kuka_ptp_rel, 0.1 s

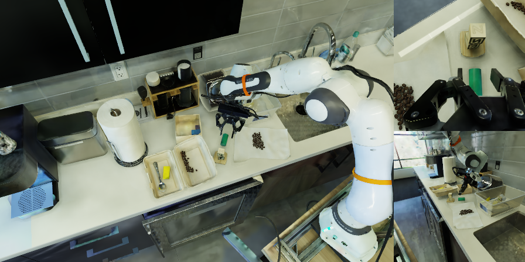R joints -2 40 4 -98 24 118 37, 580 103 84, -30 40 -87, 78 63 1, 52. Camera 74 634 1188, 46 -32 -83, -58 -82 0

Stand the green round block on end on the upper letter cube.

PTP_REL {A1 -0.09, A2 0.47, A3 0.04, A4 0.29, A5 -0.02, A6 0.19, A7 -0.14}
GRIP(51.7)
